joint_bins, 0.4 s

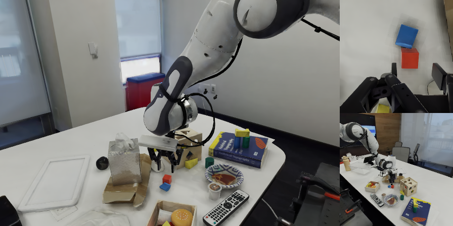R joints 6 58 -9 -93 13 150 59, 657 -35 68, 0 0 -100, 94 33 -1, 54. Camera 154 534 599, 60 -71 -36, -77 -64 -2

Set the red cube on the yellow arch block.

127 136 129 133 128 131 128 157
